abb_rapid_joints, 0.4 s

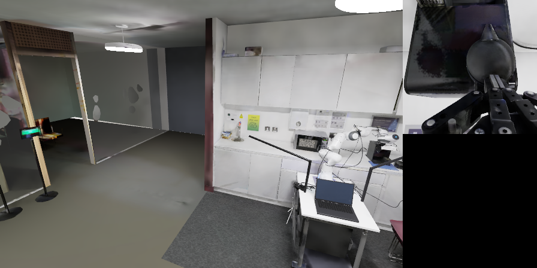R joints -42 34 -30 -76 73 112 -92, 492 -640 240, 79 0 -61, -1 100 0, 0. Camera -2589 581 1160, 88 36 -30, 37 -93 0
MoveAbsJ [-42.3,34.2,-30.4,-76.3,72.9,112.1,-92.2], vmax, fine, tool0;
g_MoveTo 0.5;

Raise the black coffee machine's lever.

MoveAbsJ [-42.0,35.7,-30.9,-68.6,70.8,111.2,-84.5], vmax, fine, tool0;
g_MoveTo 0.4;
